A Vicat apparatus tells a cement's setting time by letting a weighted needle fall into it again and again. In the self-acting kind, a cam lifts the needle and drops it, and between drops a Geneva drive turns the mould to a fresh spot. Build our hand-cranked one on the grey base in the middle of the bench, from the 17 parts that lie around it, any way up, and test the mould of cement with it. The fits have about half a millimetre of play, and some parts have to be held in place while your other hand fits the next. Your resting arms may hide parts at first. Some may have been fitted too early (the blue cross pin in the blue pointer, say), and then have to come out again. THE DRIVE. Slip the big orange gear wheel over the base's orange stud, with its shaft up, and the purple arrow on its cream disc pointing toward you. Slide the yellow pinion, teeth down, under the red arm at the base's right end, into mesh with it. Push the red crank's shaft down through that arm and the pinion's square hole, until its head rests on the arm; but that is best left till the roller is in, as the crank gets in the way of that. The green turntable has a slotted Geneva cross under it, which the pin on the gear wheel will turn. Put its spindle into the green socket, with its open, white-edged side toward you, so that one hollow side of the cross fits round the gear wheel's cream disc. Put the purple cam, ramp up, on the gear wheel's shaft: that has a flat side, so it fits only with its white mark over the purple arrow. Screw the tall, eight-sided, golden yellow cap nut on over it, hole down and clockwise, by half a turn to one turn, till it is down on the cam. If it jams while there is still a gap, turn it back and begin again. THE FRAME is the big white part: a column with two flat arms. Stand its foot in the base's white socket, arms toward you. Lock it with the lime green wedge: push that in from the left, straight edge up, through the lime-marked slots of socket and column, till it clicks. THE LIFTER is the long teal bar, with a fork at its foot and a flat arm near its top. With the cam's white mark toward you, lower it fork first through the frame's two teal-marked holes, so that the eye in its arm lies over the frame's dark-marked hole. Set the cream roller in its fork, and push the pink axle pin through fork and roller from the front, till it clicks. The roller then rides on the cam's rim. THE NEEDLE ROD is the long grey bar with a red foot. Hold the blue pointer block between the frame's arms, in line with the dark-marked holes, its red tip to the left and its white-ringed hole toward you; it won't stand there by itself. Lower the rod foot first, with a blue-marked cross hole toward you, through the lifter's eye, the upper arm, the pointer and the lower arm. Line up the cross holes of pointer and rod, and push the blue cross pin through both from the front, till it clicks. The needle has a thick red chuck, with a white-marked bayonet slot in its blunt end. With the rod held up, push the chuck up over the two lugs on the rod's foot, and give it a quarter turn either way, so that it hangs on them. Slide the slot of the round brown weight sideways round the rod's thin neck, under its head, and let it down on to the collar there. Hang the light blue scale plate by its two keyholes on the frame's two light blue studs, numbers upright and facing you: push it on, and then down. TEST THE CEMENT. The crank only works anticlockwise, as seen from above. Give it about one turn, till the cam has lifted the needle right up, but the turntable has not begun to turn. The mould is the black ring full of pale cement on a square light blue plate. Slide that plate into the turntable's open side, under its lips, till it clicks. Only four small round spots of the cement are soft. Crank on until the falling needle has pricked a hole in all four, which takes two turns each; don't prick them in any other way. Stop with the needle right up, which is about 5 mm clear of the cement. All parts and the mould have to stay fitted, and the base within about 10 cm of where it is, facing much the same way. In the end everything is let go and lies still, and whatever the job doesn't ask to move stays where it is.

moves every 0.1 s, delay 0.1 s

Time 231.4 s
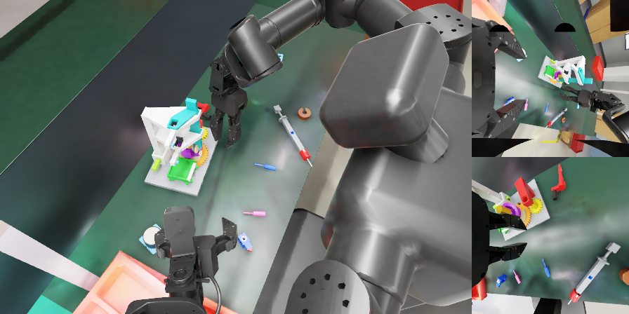C558 R494700389487597480575497434036e563616434 L480674320492572569599499512108e499600195

R510501474500509498500e487514490
R509499476500511497500
R513501473502516496500
R509499478502512497500
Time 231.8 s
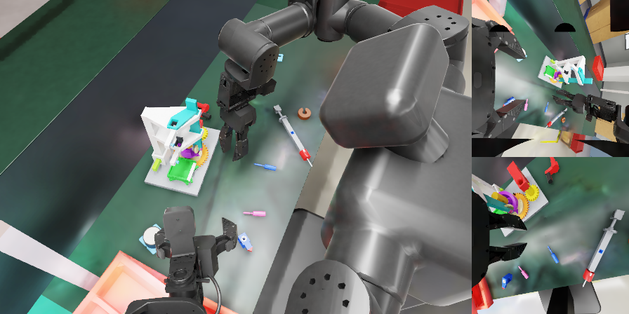C558 R498702380488598483565495424036e557621431 L480674320492572569599499512108e499600195

R513499473502515496500e486485497
R516502468503519495500e487479500
R513503484504513495500e491483500
R515504485504512495500
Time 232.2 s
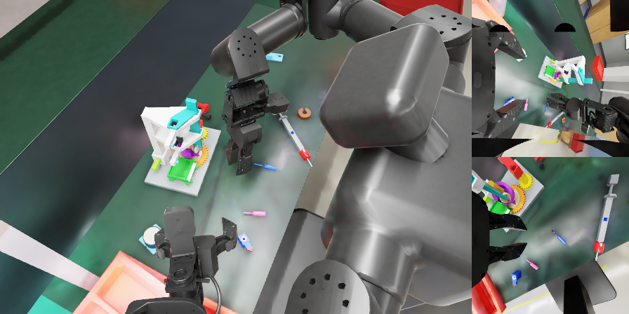C558 R504702369490599487549494413036e553618430 L480674320492572569599499512108e499600195

R514502475503516496500
R514503480502509497500
R513503480502508497500
R515503473502514496500
